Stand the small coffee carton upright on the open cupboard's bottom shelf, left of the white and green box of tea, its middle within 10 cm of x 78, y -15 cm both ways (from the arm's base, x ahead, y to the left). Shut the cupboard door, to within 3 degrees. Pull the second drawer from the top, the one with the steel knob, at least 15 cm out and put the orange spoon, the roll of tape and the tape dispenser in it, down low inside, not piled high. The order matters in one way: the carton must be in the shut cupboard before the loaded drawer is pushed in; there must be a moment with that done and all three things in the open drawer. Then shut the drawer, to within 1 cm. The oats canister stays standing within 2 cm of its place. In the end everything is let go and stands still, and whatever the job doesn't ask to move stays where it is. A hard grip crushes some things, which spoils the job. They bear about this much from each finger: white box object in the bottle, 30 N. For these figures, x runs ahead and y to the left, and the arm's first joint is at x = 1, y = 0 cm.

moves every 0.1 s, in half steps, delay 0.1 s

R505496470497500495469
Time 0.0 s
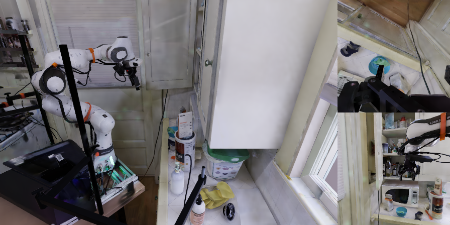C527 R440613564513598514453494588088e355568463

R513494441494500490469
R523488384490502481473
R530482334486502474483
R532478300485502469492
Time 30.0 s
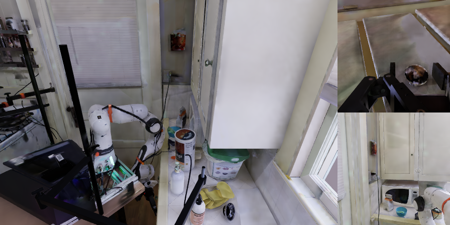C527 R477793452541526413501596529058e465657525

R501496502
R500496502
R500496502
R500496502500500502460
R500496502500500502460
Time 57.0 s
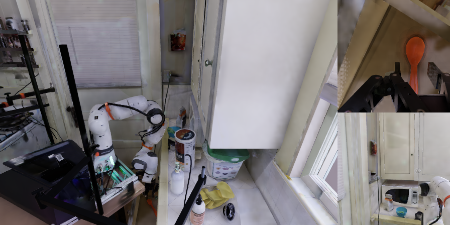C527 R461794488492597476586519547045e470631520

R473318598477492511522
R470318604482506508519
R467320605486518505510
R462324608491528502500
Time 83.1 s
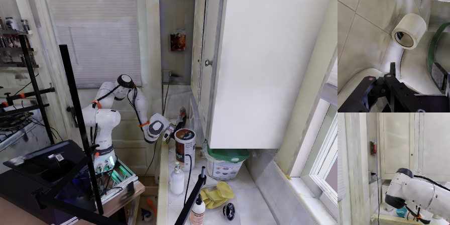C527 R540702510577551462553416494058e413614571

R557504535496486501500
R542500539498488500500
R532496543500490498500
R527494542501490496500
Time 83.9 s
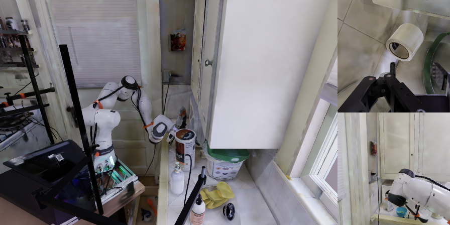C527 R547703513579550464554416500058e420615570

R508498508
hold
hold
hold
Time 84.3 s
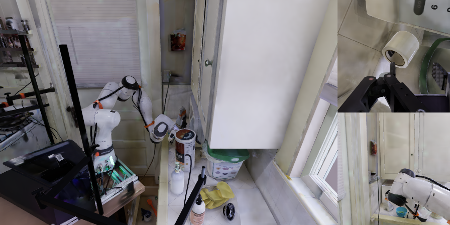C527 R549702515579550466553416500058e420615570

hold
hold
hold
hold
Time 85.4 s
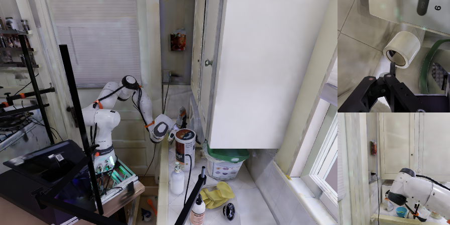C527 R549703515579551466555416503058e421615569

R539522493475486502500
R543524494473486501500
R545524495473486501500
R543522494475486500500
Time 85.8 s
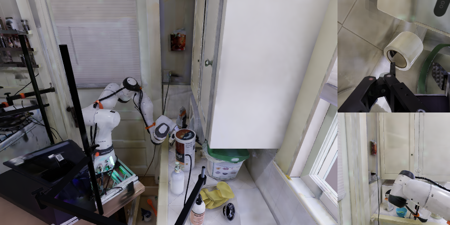C527 R551705514580549465556419514058e422619570

R543520494477488500500
R541518494480488499500
R540516496480488499500
R536512497482490499500
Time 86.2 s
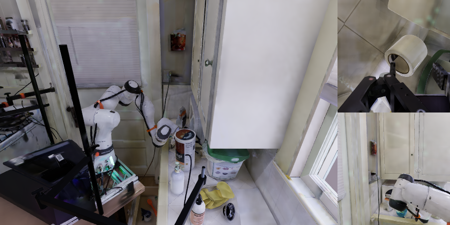C527 R554708513581548465557421522058e424624570

R532510498484490498500
R527508501488492499500
R522506502490494498500
R520504501492496498500
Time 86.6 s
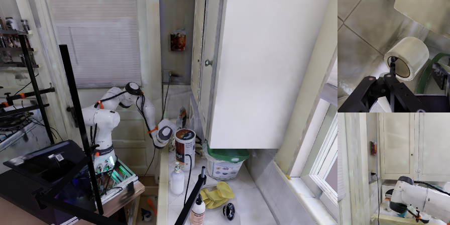C527 R556709513581547465556422527058e425628570

R518502501492496498500
R516500500492496498500
R517502498492496498500
R515502500494498499500
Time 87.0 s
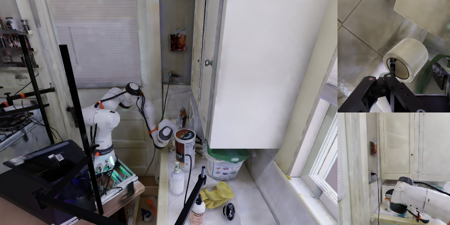C527 R557709513582546465556422529058e425629570

R509504498
R504504499
hold
hold
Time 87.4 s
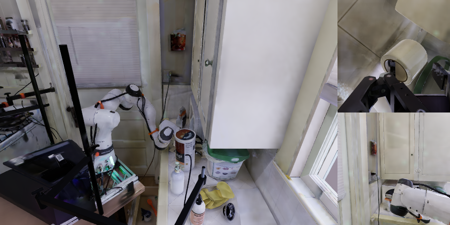C527 R559709513582544465555423532058e425632570

hold
hold
hold
hold
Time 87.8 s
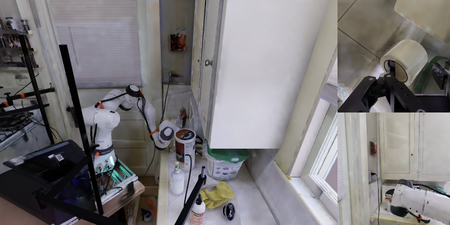C527 R559709512583544465555422531058e425632570

R496500501
R496500501
R497498503
R498498501
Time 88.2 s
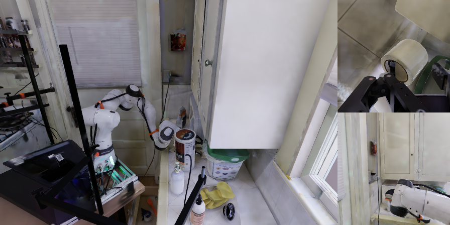C527 R559710512582544465555423531058e425632570

hold
hold
hold
R498500500502500500460
R498500500502500500460
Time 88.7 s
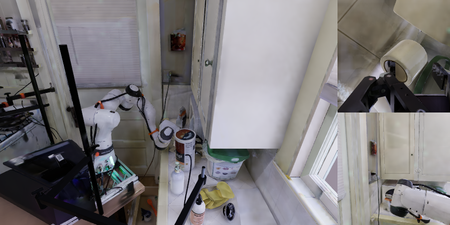C527 R559709513582544464555423531056e425632570

R496500499500500500460
R497500497500500500460
R497502497500500500465
R497502497500500500473
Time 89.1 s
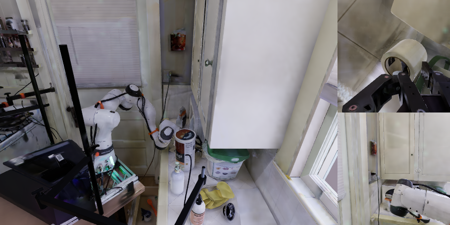C527 R560708513583544465554422531021e425632570

R493512496500500502479
R490516498499500504482
R490516498499500504483
R490516498499500504483
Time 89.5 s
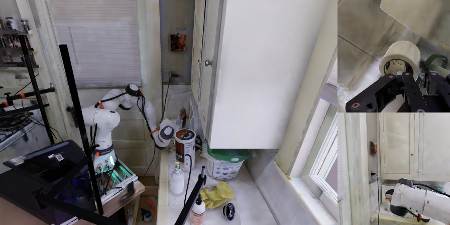C527 R560707513583544465554422530017e425631570

R490516498
R490516498
R490516498
R490516498
R486512498503500503490
R482506499508502502490
R472496503515506500490
R465488510521508497490
R453478515528512497485
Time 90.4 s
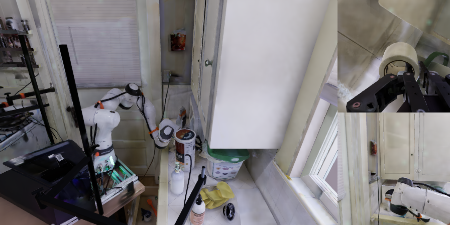C527 R559707512582545464555421527015e424629570

R447468522531512493486
R437456529534516490486
R432446532536518488490
R418444539531516493490
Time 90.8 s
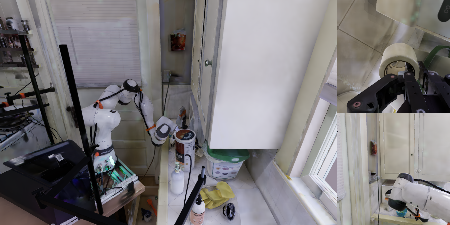C527 R552704515581548465555417513014e420621571

R409446543525514500490
R395446550514510512490
R387444554505504520490
R382444559499500527490
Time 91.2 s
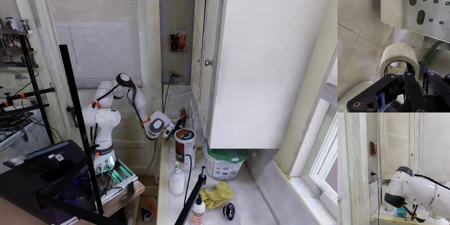C527 R539700522578553466557418502014e408609571

R378448560496496530490
R399456549497496528490
R420462539498494524490
R458470520500496515490
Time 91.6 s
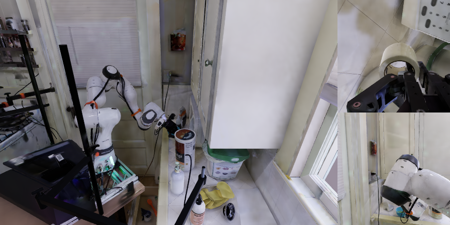C527 R522695530570562464568426504014e390595567

R488472507500498506490
R508474500
R516472500
R520472503
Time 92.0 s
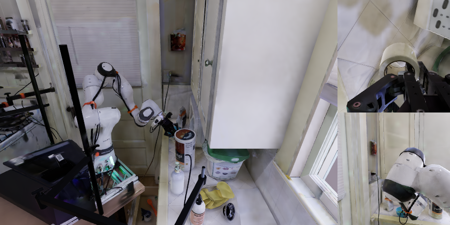C527 R516695532566566465572431505014e385590563

R521472505
R519474507
R514482510
R509490513
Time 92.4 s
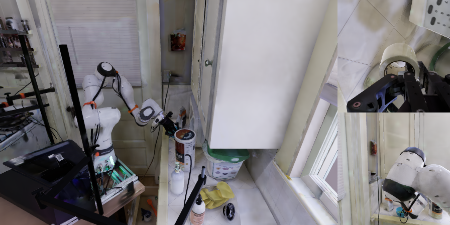C527 R517692531567565464571430505014e385589563

R503496511
R500500506
hold
hold
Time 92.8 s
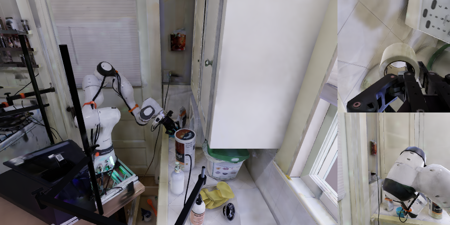C527 R518691532567565465571430505014e384589563

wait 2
R474506506496500507490
R447510515490500516490
R395520533481502532490
R351526549474502545490
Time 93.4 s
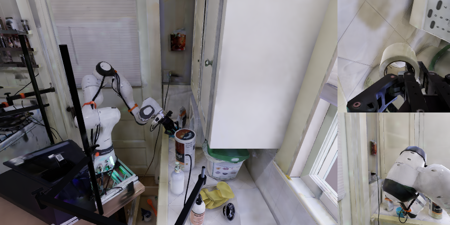C527 R513693534563568462575435507014e379588561

R326538551477500558490
R320548543484498564490
R328564520496498573490
R337578502508498581490
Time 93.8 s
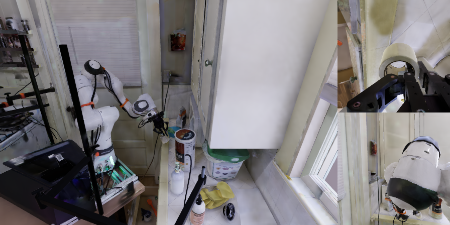C527 R490699541545577454589456514014e368582553

R342592489521500588490
R339602484528502592490
R349610478529502590490e688416432
R361612479528500584490e679456461
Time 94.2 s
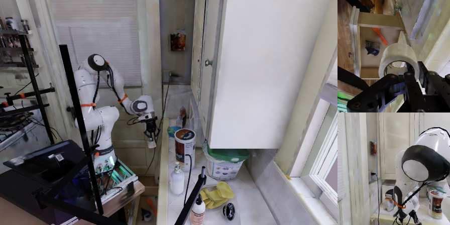C527 R467711538512589457599494515014e380570544

R393610467522490568490
R420610451513482553490
R459616428502470533490
R486624408495462519490
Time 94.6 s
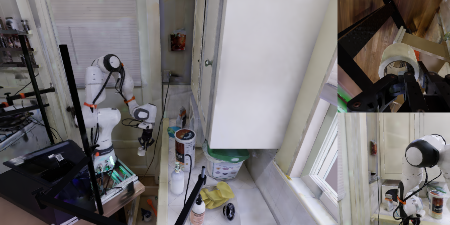C527 R450727535481593468593528523014e402567543

R515636384484452504490
R532646366478446497490
R539652353475444494490
R541656347475442494490
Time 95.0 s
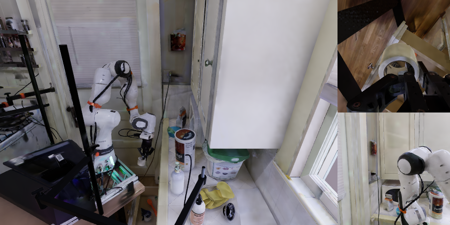C527 R453745521488592462582530548014e415582554

R539656347477446494490
R534656350479450495490
R523654359486464498490
R513652369492476500490
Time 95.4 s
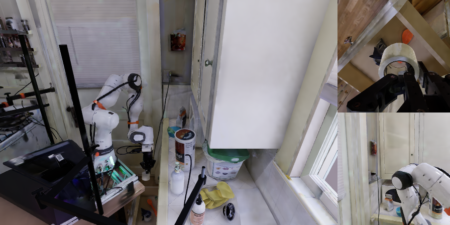C527 R461763504504589454569531565014e431605561

R498648384499498504490
R487642396507516506490
R479634412513530507490
R474624425519538507490
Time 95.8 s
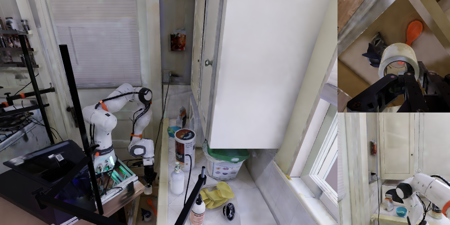C527 R463778492504589455569531566014e447623555

R470610441519538507490
R467600452517536504490
R463586468516530502490
R460576479512526501490
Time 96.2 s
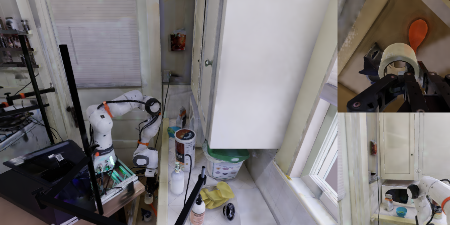C527 R465790484496593463579526555014e463631537

R455570489510522501490
R454566493510520501490
R452556494508516500490
R450546494506514501490
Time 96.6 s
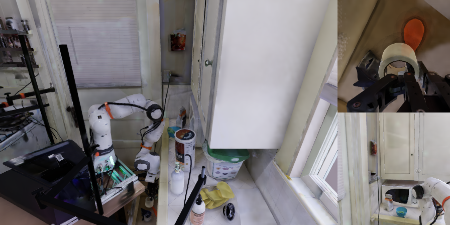C527 R467797482494595469584522549014e468635527

R448538495503512503490
R447532497501510502490
R446528501501508502490
R446528501501508504490
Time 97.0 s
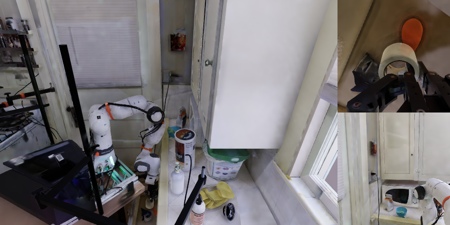C527 R467799482494595470586520548014e470637524

R445526498501508504520
R452524496501506504520
R467516494501504502520
R483508496500502500511
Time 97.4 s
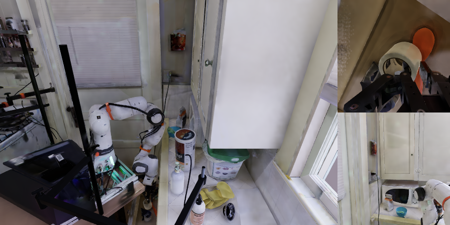C527 R462801482492595471587521545027e470640524

hold
R506496501
R507494504
R507494504
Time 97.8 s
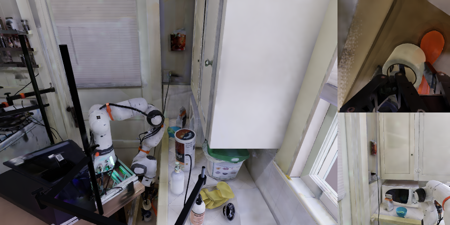C527 R460803481492595471587521545034e470642523

R505494503
R503494503
R501494502
R500494500
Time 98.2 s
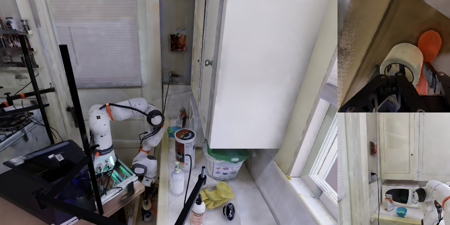C527 R461802481493595471587520545034e470642523

R498496500
R496496499
R494496499
R494496499
R494496499
R494496499
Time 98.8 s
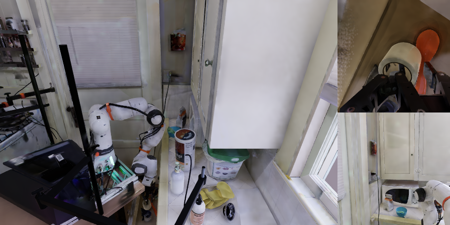C527 R461802481493595471587520545034e470641523

R496498499
hold
hold
hold
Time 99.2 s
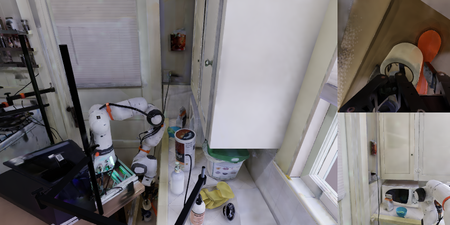C527 R460802482492595471587521545034e470641523

hold
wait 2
R500488500
R501478502
R500454506
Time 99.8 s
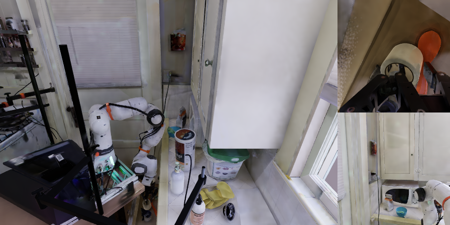C527 R460802482492595471587521545034e470640523

R501432511500498498500
R492396525511496505500
R485366535520494511500
R477336550534492519500
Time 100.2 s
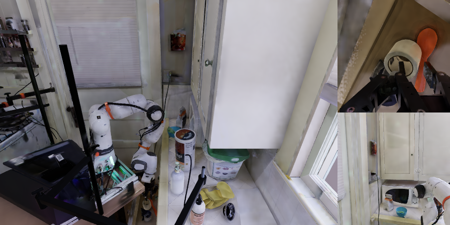C527 R460794484491596472586521546034e470631522

R469314558545492528500
R466310561546492530466
R469310558544490532466
R464336553531482531470
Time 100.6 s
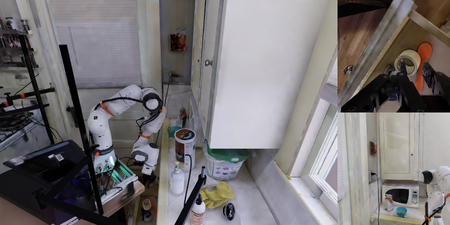C527 R454769492476597491580525554021e467602509

R460362552521476532479
R453406548504466532489
R449442547492460533500
R445486540475450533500e465502648
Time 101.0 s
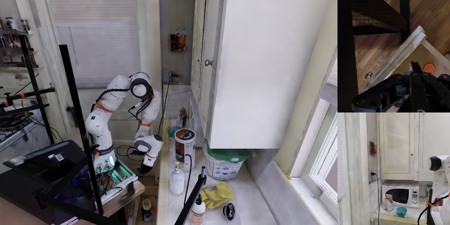C527 R447753498461592494569534564000e457583504

R443518531461444531500e474546683
R446544526451440531500
R451564523447436530500
R455578515445436531500
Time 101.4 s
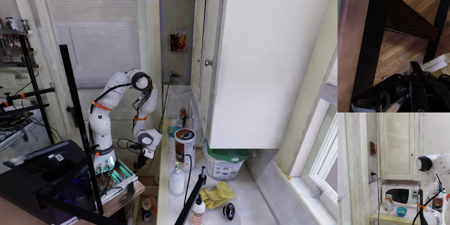C527 R434750503449580467541556572000e450584525

R458588510445436531500
R470600503446436526500
R475610502447434522500
R490626491454430511500
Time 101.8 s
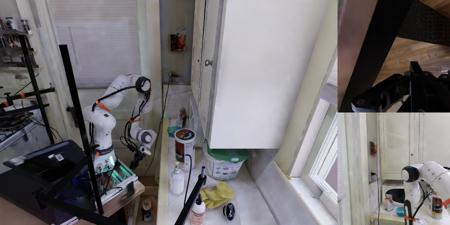C527 R423757505456554428502580560000e441603552

R503640480460426504500
R519654466466422496500
R530662454471420491500
R536646457478432488500
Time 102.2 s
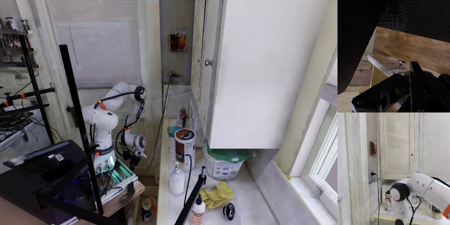C527 R422770502482540410482589543000e429623567

R536626464485444488500
R530592479492464492500
R522564493498482493500
R518544502501494496500
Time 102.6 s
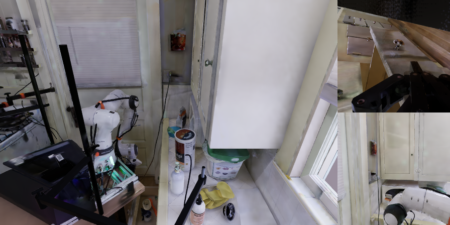C527 R425783496509531405476593528000e414643573

R513534505
R509530506
R503530503
R498528500
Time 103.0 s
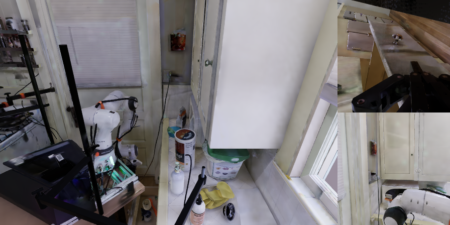C527 R427785497512531406476593528000e413646573

R495522497
R493516496
R492508498
R496502501
